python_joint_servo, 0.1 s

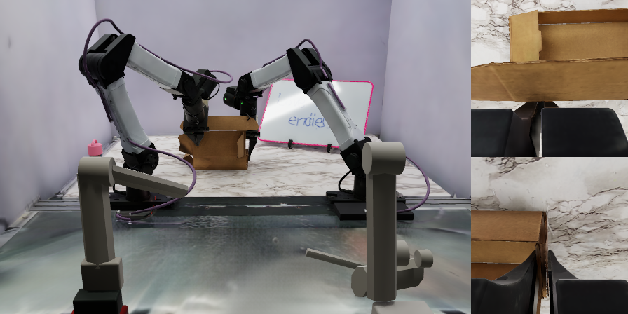R joints 41 132 109 -57 7 42, 341 2 38, 19 3 -98, -2 -100 -3, 8. L joints -42 68 40 -21 -27 -28, 265 163 111, 74 -3 -67, -5 -100 -1, 0. Camera -1078 50 461, 96 -1 -29, -1 -100 0
right.servo_j([0.721, 2.298, 1.896, -0.997, 0.120, 0.735])
right.gripper.move(0.008)
left.servo_j([-0.731, 1.190, 0.693, -0.360, -0.479, -0.484])
left.gripper.move(0.000)

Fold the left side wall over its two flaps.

right.servo_j([0.729, 2.308, 1.897, -1.003, 0.135, 0.704])
right.gripper.move(0.000)
left.servo_j([-0.728, 1.204, 0.715, -0.329, -0.495, -0.476])
